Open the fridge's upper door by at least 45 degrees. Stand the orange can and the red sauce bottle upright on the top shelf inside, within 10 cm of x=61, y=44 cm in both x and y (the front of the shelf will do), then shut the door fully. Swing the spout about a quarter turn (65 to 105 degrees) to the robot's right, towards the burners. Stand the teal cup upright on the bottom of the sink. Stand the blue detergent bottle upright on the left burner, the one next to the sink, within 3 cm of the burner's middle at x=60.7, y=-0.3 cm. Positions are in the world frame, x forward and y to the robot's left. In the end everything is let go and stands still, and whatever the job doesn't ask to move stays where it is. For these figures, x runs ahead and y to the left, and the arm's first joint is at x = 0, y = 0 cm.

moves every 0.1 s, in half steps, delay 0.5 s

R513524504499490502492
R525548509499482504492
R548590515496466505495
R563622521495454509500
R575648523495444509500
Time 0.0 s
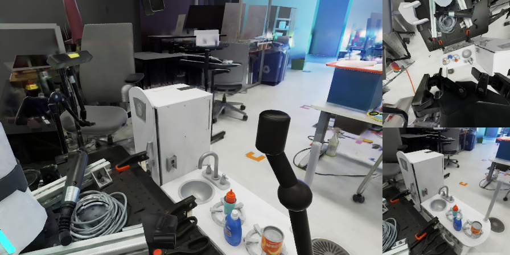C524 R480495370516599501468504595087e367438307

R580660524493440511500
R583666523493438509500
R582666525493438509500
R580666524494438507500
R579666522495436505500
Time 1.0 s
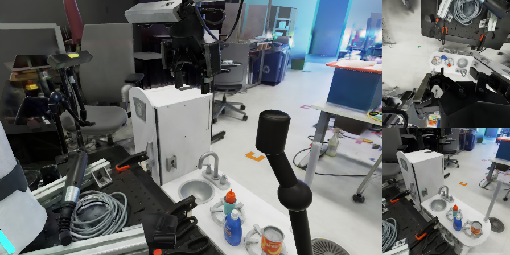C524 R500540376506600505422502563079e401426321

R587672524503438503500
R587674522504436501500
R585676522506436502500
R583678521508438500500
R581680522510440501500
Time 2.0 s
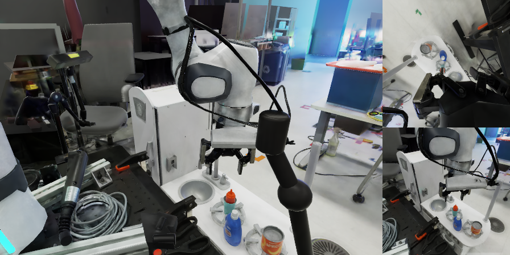C524 R523601381497600507401498489079e456447352

R526550518505488497500
R521514514505492497500
R518496509503494497500
R513490506
R510492503
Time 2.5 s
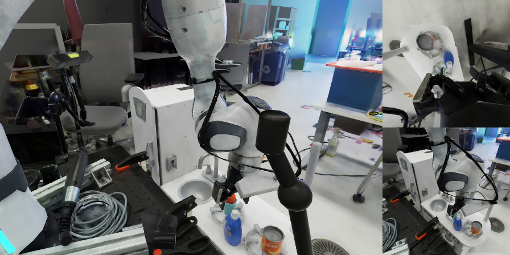C524 R530630383494599511406498465079e474468353

R504494501
R502496499
R498496499
hold
R498496501
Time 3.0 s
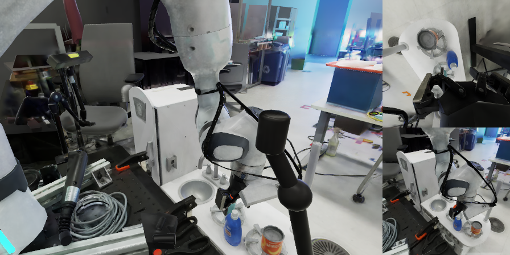C524 R533632385495599512407500463079e477474353

R498496499
hold
hold
hold
hold
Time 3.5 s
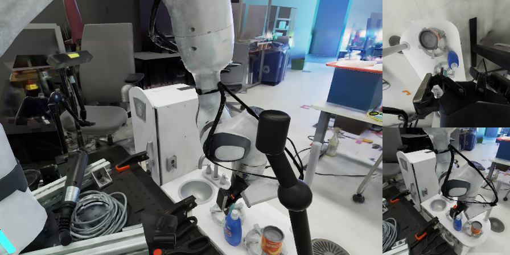C524 R533632385495599513408500462079e477473352

R497498497
R497500497
R495500496
R497500497
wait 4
R499524502500504500500
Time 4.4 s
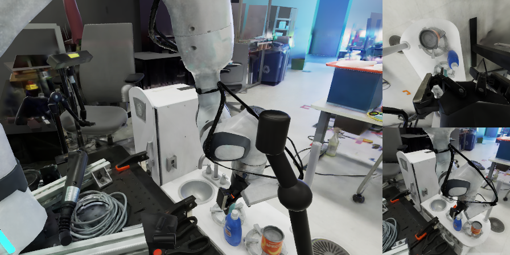C524 R533632385495599513408500462079e477473352

R497550503
R496576505500506500500
R499600510500508500500
R504606516501508498500
R511606522501506498500
R514588525
R516570523
R517548521
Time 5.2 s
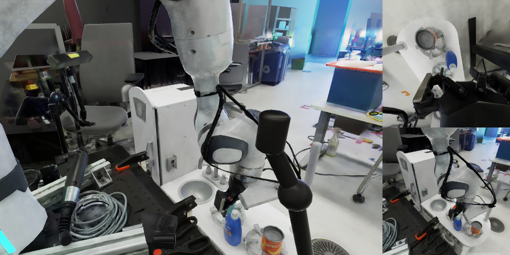C524 R530637384494599512407499462079e478477353

R516532519
R514524518501504496460
R512520516501504498460
R510520515501504498460
R508520515501502498460
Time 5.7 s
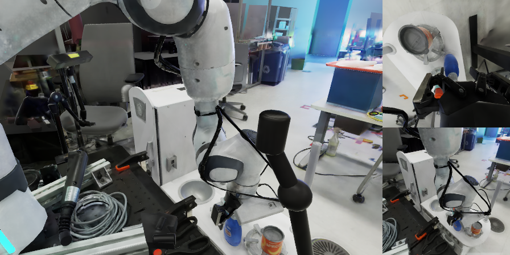C524 R530649384493599512407498463079e481486354

R507520512501502498460
R504516509501502498460
R503506505500502500460
R501498504500500500460
R501480504500500500460
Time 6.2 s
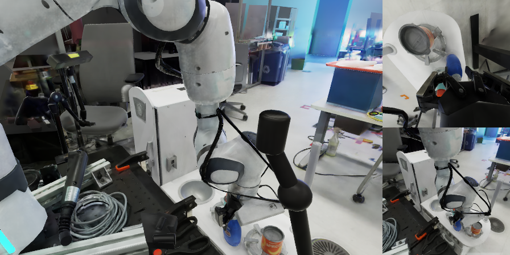C524 R531650385494599512407499464048e482488354

R501462504
R499450502
R498438499
R491444495
R485456494
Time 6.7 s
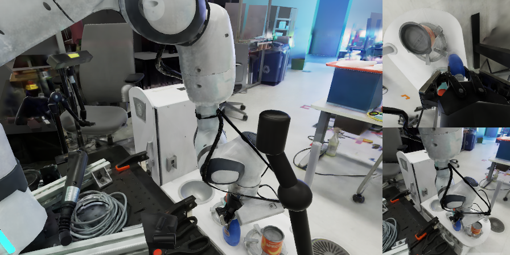C524 R532650386495599513406499465042e482489354

R479468492
R479476492
R479480492
R481480493
R485480494
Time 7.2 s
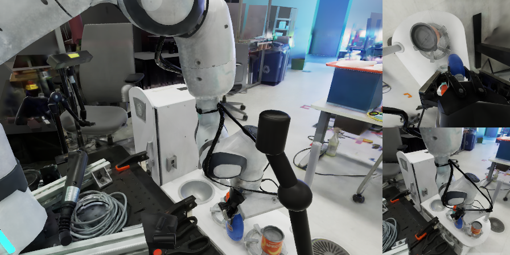C524 R534645388497599513406502465042e481486354

R491484495
R495490495
R499496496
R501502496
R503506497
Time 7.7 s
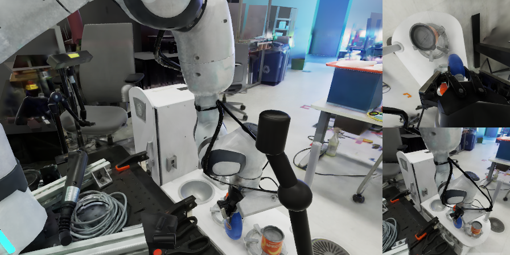C524 R532643387495599513406500465042e480483354

R503506497
R505506497
R504506499
R504506501
R504506501
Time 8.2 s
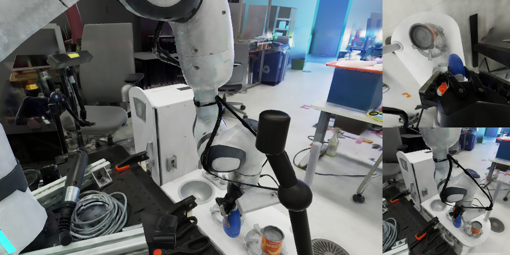C524 R531641387494599513406499465042e480481354

R501506502
R503506503
R524492511500508500490
R547476519500514500490
R574462533499524502490
R592454542498532501490
R600456557496542501490
R601464569496548501490
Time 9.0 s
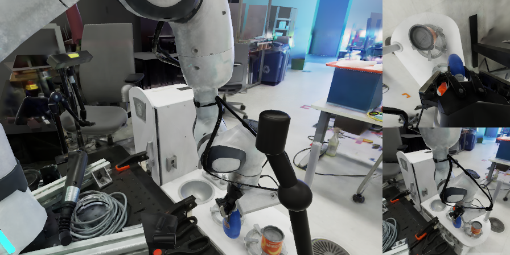C524 R531641386494599512406499465042e480481354

R595488584498556499490
R592514594501562498490
R579546597501564496490
R571570596503564497490
R553584585503554497490
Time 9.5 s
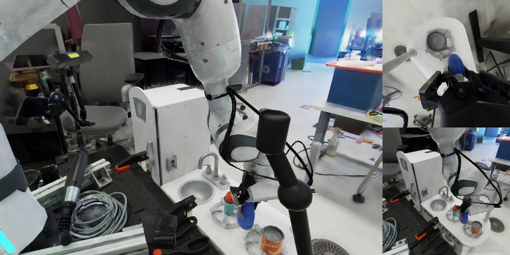C524 R547633392496599512401498485042e479483357

R544590574504546495490
R534580557504534495490
R527568545505524495490
R522554533505516497490
R520542526505510497490
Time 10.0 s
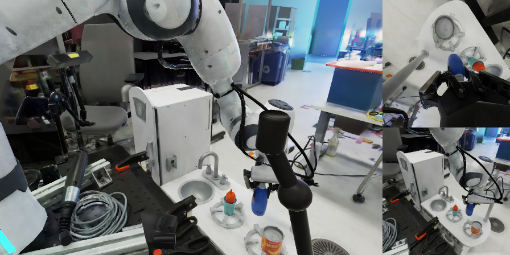C524 R559637406501599511403499524042e478494366

R515526521505506497490
R509514519504504499490
R505506518
R502510515
R501508513
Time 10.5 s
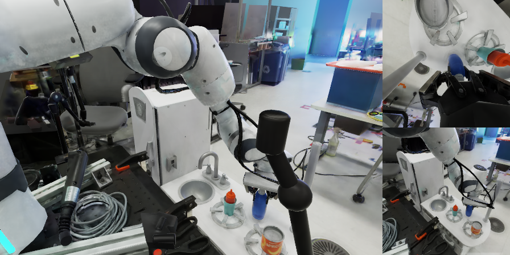C524 R562649412505599511407500538042e477509370

R499508512
R499508510502502499540
R497506510501500498540
R496506507500498500540
R498504501500498500538
